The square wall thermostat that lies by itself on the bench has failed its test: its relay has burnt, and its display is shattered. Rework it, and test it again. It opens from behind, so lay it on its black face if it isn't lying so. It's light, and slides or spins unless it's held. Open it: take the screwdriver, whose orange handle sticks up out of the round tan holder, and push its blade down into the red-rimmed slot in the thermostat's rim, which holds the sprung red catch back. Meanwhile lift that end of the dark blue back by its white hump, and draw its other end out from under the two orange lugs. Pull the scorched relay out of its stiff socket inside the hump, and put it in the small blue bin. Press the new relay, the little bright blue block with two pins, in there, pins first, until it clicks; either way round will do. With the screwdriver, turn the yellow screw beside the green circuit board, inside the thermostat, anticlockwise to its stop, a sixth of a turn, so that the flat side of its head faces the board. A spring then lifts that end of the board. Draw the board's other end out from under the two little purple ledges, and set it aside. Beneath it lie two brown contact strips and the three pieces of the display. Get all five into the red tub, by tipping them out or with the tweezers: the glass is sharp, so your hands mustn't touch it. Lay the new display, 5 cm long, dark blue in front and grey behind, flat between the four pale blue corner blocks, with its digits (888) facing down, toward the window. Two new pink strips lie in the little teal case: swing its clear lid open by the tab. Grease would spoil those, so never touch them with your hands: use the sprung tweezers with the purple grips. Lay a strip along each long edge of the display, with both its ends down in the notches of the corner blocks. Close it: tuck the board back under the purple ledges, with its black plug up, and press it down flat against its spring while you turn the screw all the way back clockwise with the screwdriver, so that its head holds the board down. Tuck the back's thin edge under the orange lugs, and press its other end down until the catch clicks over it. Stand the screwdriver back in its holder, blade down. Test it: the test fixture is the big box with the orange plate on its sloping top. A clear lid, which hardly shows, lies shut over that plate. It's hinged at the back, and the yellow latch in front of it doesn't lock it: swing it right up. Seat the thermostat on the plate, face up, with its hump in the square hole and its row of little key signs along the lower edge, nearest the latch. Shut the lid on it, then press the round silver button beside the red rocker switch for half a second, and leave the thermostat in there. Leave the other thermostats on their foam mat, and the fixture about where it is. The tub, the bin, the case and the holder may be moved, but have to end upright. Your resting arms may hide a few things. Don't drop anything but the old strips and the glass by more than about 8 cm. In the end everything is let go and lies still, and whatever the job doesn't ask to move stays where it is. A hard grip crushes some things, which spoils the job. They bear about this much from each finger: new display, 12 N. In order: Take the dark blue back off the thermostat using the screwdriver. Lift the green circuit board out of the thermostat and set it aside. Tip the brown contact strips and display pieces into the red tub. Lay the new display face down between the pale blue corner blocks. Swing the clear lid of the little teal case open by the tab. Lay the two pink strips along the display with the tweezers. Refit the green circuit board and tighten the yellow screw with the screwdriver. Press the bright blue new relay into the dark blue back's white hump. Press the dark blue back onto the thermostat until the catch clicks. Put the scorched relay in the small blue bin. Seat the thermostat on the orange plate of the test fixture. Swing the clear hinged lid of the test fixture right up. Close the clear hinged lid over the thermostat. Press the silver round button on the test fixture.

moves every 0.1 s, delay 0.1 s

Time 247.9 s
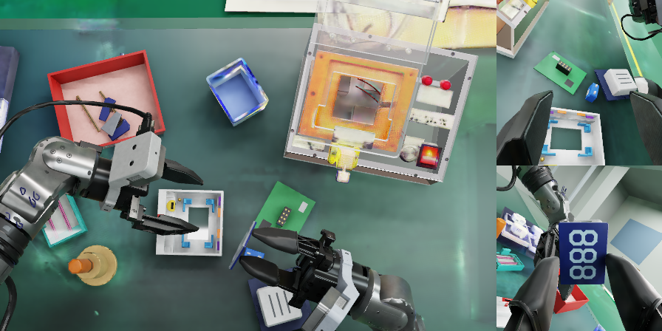C581 R501671256409474531541439568036e552676198 L489685267590536477494457410058e430653239

L516465477467499479500
L514465481467499479500
L512463484467499479500e502513492
L507475490478500486500e502510494
